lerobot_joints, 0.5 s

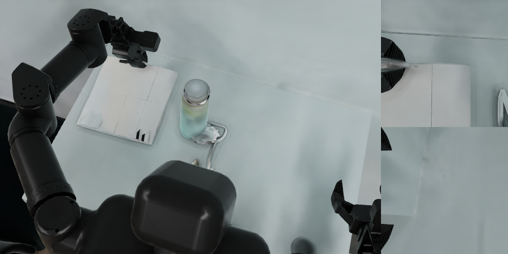R joints 24 -8 -48 -161 -26 61 37, 369 -347 957, 94 22 -25, 23 -97 2, 94. L joints 92 135 88 -57 11 6 -63, 648 334 828, 29 -21 -93, -95 1 -30, 9. Camera -218 -100 2011, 49 16 -86, 30 -95 0
{"right_j1.pos": 23.7, "right_j2.pos": -7.9, "right_j3.pos": -48.2, "right_j4.pos": -160.6, "right_j5.pos": -25.6, "right_j6.pos": 61.2, "right_j7.pos": 37.0, "right_grip.pos": 100, "left_j1.pos": 92.1, "left_j2.pos": 134.9, "left_j3.pos": 88.4, "left_j4.pos": -56.9, "left_j5.pos": 11.2, "left_j6.pos": 6.1, "left_j7.pos": -62.7, "left_grip.pos": 10}

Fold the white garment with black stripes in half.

{"right_j1.pos": 23.7, "right_j2.pos": -7.9, "right_j3.pos": -48.2, "right_j4.pos": -160.6, "right_j5.pos": -25.6, "right_j6.pos": 61.2, "right_j7.pos": 37.0, "right_grip.pos": 100, "left_j1.pos": 92.9, "left_j2.pos": 135.8, "left_j3.pos": 88.3, "left_j4.pos": -55.2, "left_j5.pos": 11.1, "left_j6.pos": 5.0, "left_j7.pos": -62.0, "left_grip.pos": 0}
